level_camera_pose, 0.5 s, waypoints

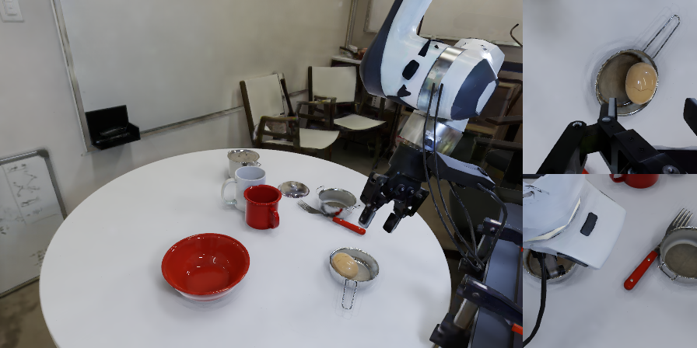R 236 369 504, -34 93 -14, -88 -37 -30, 64. Camera 491, 2 47 88, 100 -4 0
R559592376466593486412463470064

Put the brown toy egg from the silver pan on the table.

R549616375464593489412462472064
